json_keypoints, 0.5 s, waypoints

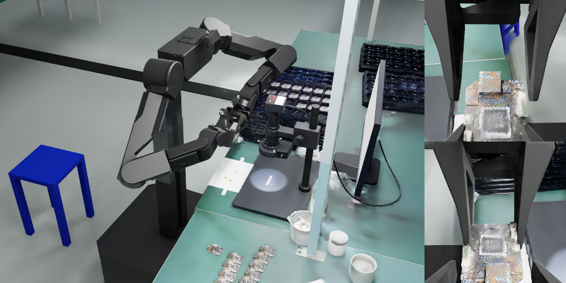R 320 -78 218, 1 89 -45, 100 -1 1, 51. L 320 -40 210, -1 -88 -47, -100 1 -1, 35. Base. Camera 964 -1566 1295, -36 74 -56, 90 43 0
{"right": {"points": [318.5, -185.1, 272.6, 284.7, -77.7, 218.0, 355.5, -78.5, 218.5]}, "left": {"points": [320.7, 66.4, 266.1, 292.1, -39.5, 209.9, 347.5, -40.1, 210.3]}, "base": [0.0, 0.0, 0.000]}

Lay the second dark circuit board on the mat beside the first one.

{"right": {"points": [318.2, -184.9, 272.3, 309.7, -77.9, 217.7, 329.7, -78.1, 217.9]}, "left": {"points": [321.1, 66.4, 266.0, 310.3, -39.7, 210.0, 330.3, -39.9, 210.1]}}
